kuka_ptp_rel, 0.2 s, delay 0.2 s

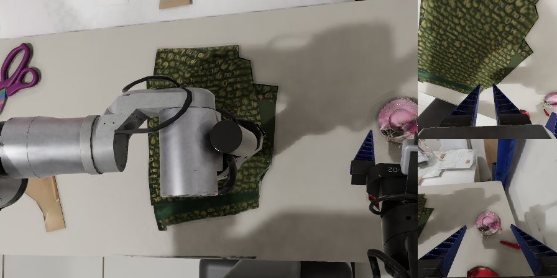R joints 23 -22 -10 -144 -23 61 -82, 334 -319 63, 79 -1 -62, -2 -100 -1, 103. L joints -94 25 -80 -89 88 79 -34, 304 -55 54, 0 1 -100, 60 -80 -1, 31. Camera 296 -211 839, 4 26 -96, 1 -97 -26

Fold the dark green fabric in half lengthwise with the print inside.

L: PTP_REL {A1 0.07, A2 -3.22, A3 -0.28, A4 7.03, A5 0.62, A6 -0.06, A7 11.06}
L: GRIP(31.5)
